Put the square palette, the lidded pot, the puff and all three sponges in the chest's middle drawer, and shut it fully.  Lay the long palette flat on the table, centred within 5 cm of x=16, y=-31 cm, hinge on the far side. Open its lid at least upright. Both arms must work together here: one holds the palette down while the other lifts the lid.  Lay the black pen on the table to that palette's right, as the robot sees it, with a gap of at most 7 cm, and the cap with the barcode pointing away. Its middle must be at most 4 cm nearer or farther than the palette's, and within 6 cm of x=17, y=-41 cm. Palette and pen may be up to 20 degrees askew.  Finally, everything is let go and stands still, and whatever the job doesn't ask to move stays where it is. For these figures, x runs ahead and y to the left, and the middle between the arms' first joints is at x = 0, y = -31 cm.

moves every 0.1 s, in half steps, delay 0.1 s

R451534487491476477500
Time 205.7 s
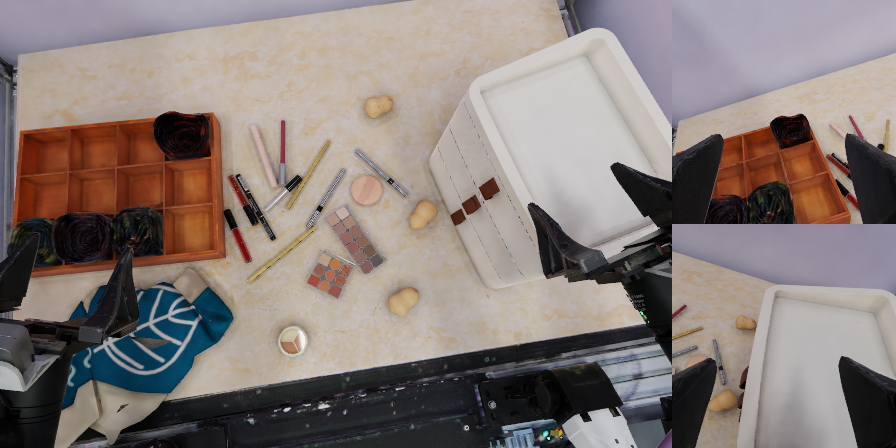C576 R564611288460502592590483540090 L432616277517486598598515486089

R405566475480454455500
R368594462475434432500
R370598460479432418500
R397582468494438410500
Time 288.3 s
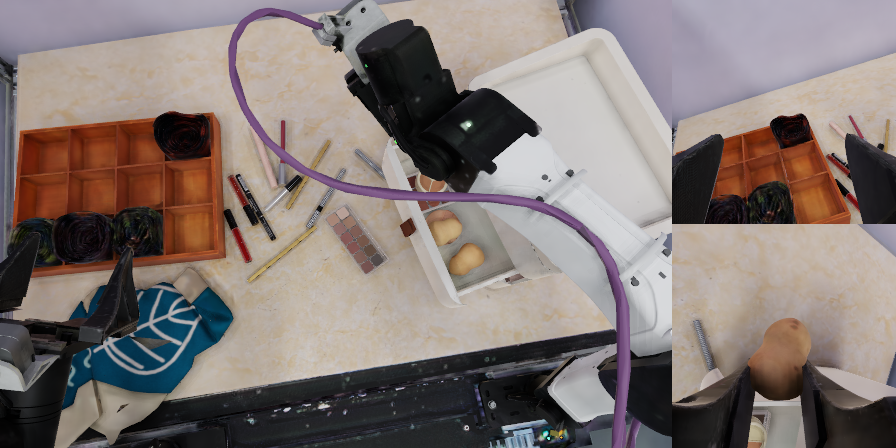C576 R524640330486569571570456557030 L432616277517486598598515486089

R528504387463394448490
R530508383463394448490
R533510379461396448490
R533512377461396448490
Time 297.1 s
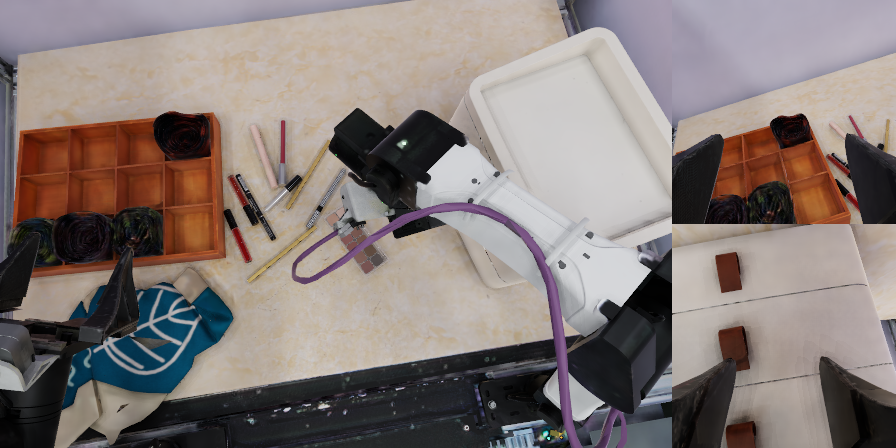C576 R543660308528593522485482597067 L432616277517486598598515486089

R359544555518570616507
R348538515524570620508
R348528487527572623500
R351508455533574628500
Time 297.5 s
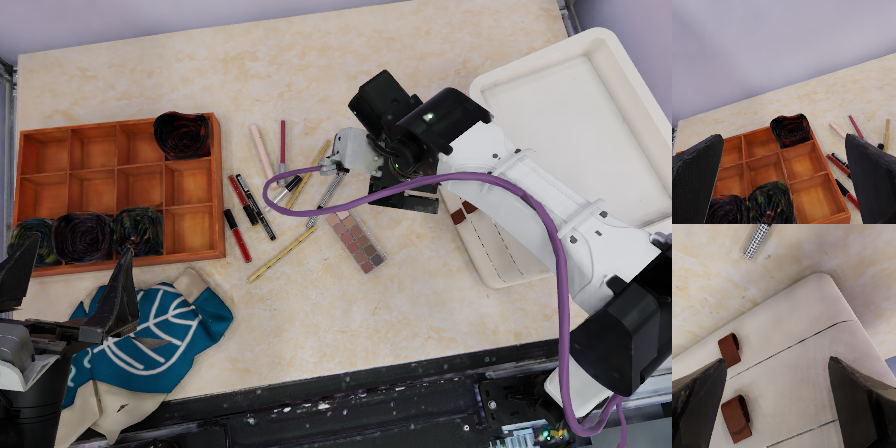C576 R536670307503597522527478594076 L432616277517486598598515486089

R340486445540576633500
R331482434544574635500
R326480429542572635500
R341500456531560611500
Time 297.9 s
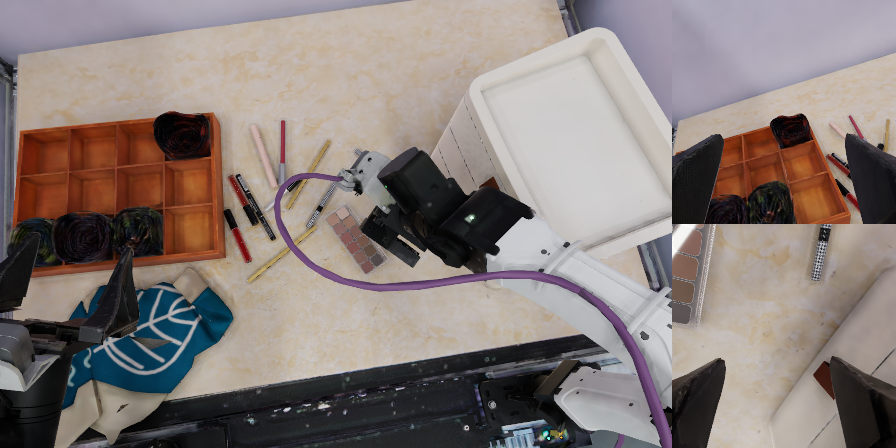C576 R528676290477588542567483572077 L432616277517486598598515486089

R359514482520550588500
R380496518515532567500
R401484527513520552500
R418474527510508542500
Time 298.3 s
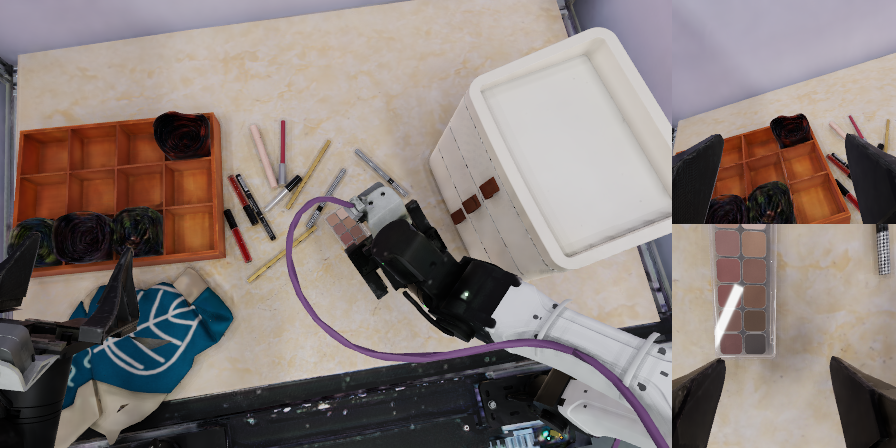C576 R521682285470578554584494555077 L432616277517486598598515486089

R423470520509500536500
R428476512508494531500
R430478508506492529500
R434478509506490527500
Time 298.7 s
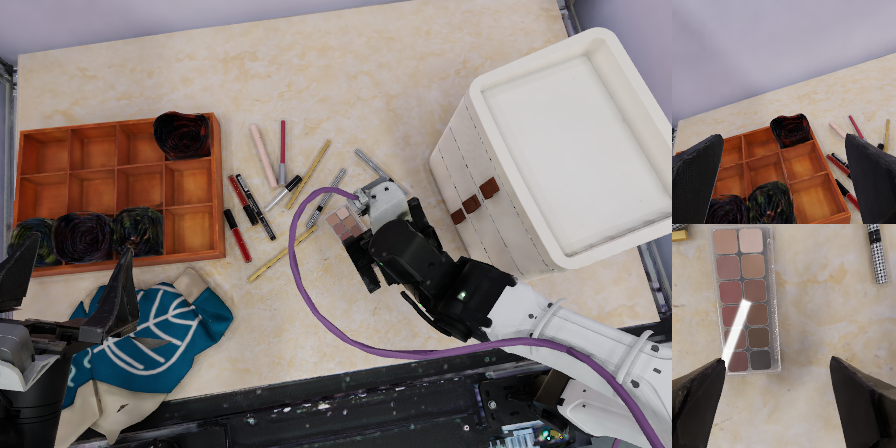C576 R518681286468576557586497552077 L432616277517486598598515486089

R446478511505492525500
R456476512505494521500
R466476513506496517500
R476480513507498511500
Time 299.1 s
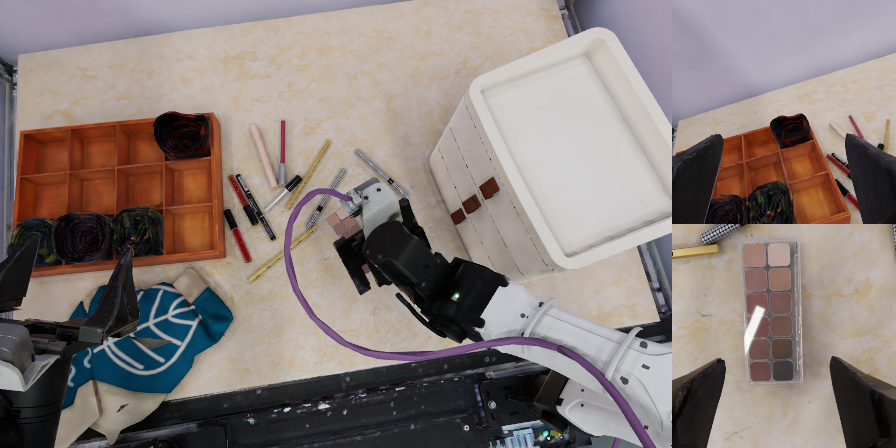C576 R513680286461573556584504554077 L432616277517486598598515486089

R484484510505498507500
R493488509
R497492506
R499494504
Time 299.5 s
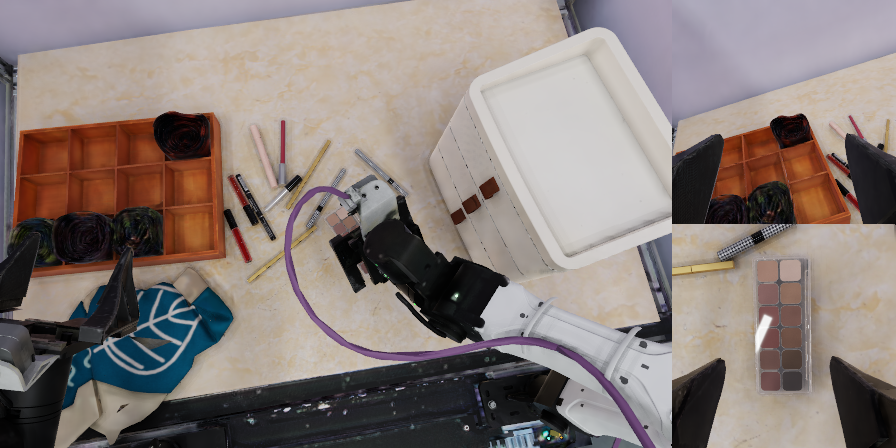C576 R511679287458571557584506555077 L432616277517486598598515486089

R499494504
R499494504
R501496504
hold
R506502499
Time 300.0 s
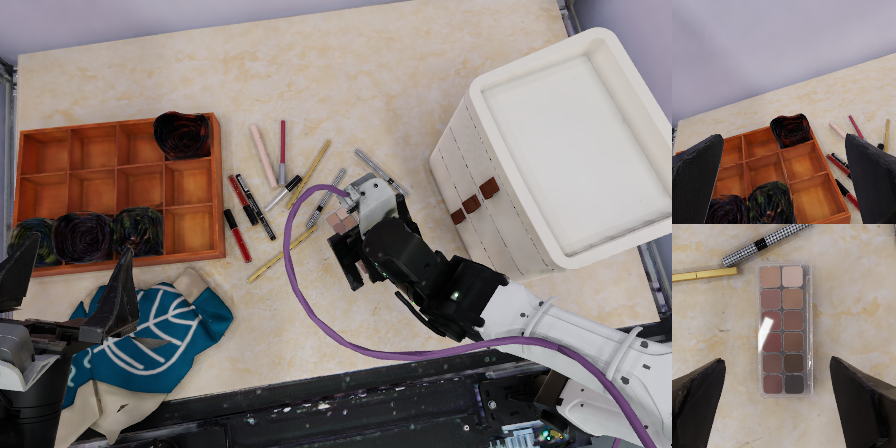C576 R510678288457570557583506555077 L432616277517486598598515486089

R506504499
R504504499
R506504499
R504504499
R507520495497500494500
R507538491493500489500
R510554487490498484500
R510564485490498483500
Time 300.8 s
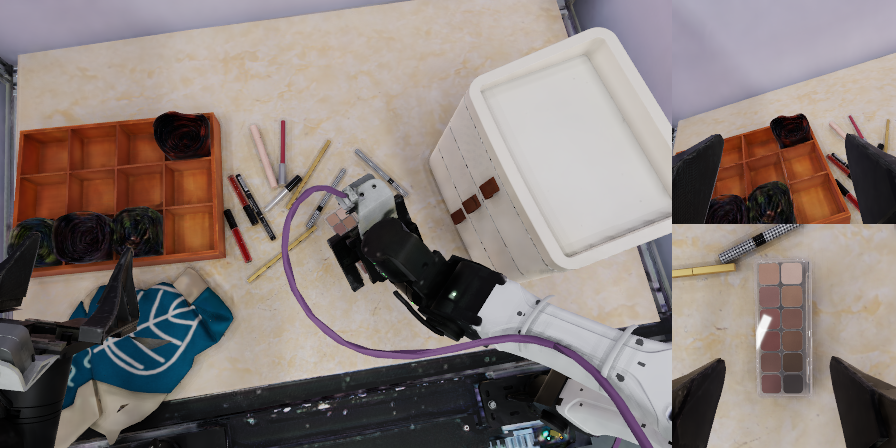C576 R511681287460573555583504555077 L432616277517486598598515486089

R512556486490498484500
R510546487492498487500
R510536489493500491500
R510532489495500491500
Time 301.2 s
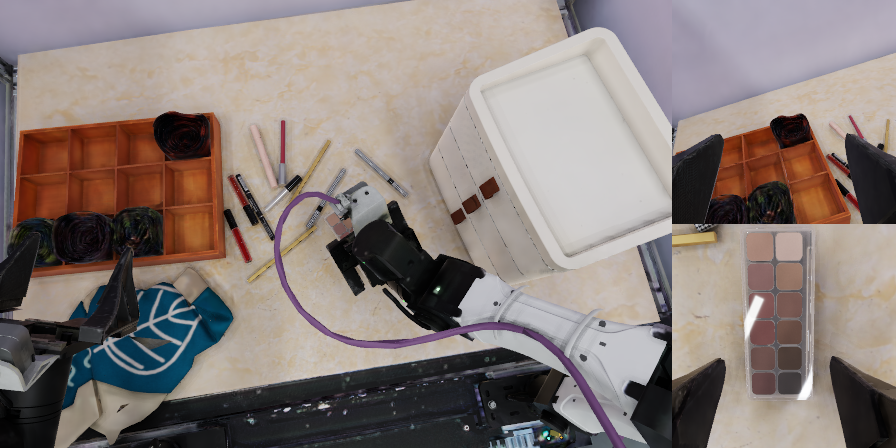C576 R512689286464578551583501556077 L432616277517486598598515486089

R507524491497500494500
R507520493497500494500
R505514493
R505512495
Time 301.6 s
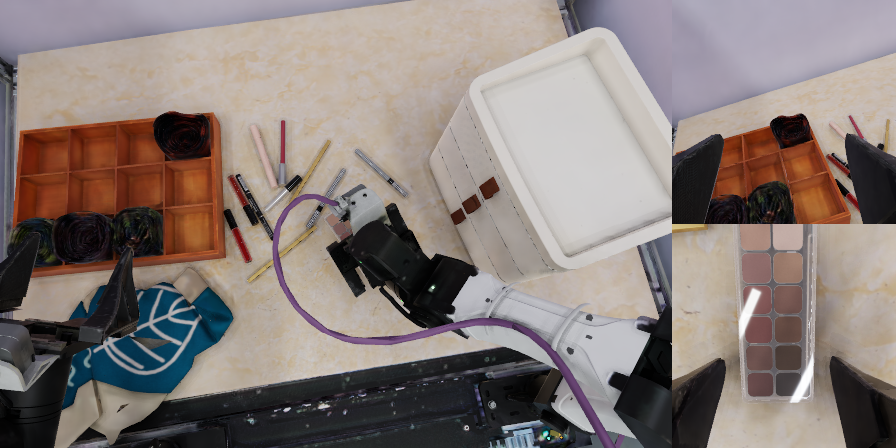C576 R513691285466580550583500556077 L432616277517486598598515486089

R505508495
R503508494
R503508494
R503508494
R505506495
R505504497
